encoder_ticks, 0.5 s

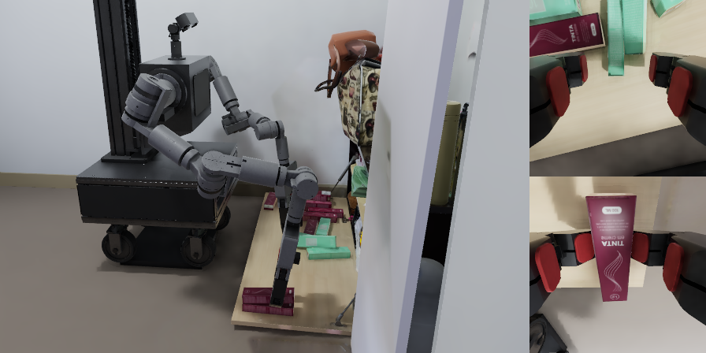R joints 152 -72 31 30 -120 87 8, 419 -455 53, -18 0 -98, -1 -100 0, 25. L joints -121 -115 153 -56 -10 86 -49, 454 42 68, 15 -5 -99, -33 -94 0, 106. Camera 516 -1777 973, -10 93 -34, 99 10 0
3776,1234,2406,2389,683,3041,2134,25,672,735,3787,1415,1929,3021,1488,106

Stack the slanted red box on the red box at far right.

3776,1233,2406,2388,683,3040,2134,16,668,734,3808,1464,1917,2978,1479,106
